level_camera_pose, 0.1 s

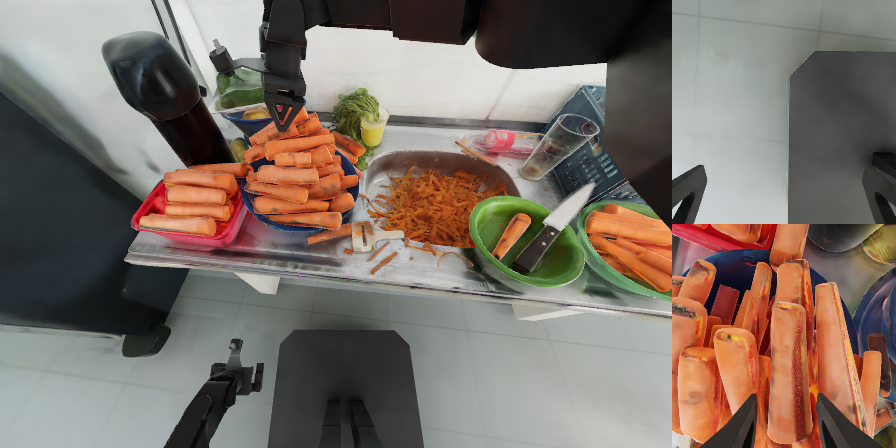R -113 262 396, -25 97 -7, -24 1 97, 38. L -291 801 -52, 0 97 26, 100 0 0, 99. Base. Camera 477, -1 86 51, 100 1 0
R472566349475597493476501597038 L427700237500597526600500500099 B500500500

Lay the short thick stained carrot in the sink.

R471567349475597493476501597038
